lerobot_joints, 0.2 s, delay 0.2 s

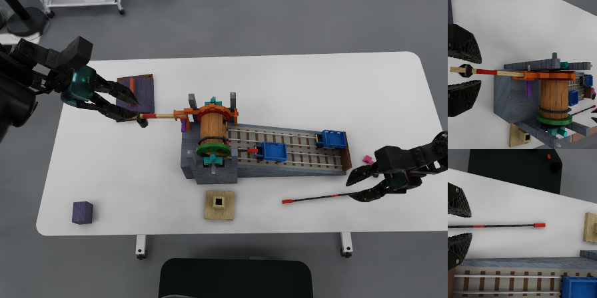R joints -39 -74 60 -96 -16 -1 63, 366 -307 66, -7 49 -87, 99 13 0, 23. L joints -63 53 -56 -74 21 13 -80, 532 249 199, 2 -64 -77, -100 -3 0, 25. Camera 146 -4 860, 39 4 -92, 2 -100 -4
{"right_j1.pos": -39.3, "right_j2.pos": -74.4, "right_j3.pos": 59.9, "right_j4.pos": -95.5, "right_j5.pos": -16.1, "right_j6.pos": -0.6, "right_j7.pos": 63.4, "right_grip.pos": 24, "left_j1.pos": -62.6, "left_j2.pos": 52.9, "left_j3.pos": -55.8, "left_j4.pos": -73.9, "left_j5.pos": 20.7, "left_j6.pos": 12.6, "left_j7.pos": -80.0, "left_grip.pos": 26}

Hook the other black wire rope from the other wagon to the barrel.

{"right_j1.pos": -38.1, "right_j2.pos": -70.5, "right_j3.pos": 61.5, "right_j4.pos": -92.8, "right_j5.pos": -13.6, "right_j6.pos": -0.9, "right_j7.pos": 60.6, "right_grip.pos": 26, "left_j1.pos": -62.6, "left_j2.pos": 52.9, "left_j3.pos": -55.8, "left_j4.pos": -73.9, "left_j5.pos": 20.7, "left_j6.pos": 12.6, "left_j7.pos": -80.0, "left_grip.pos": 27}
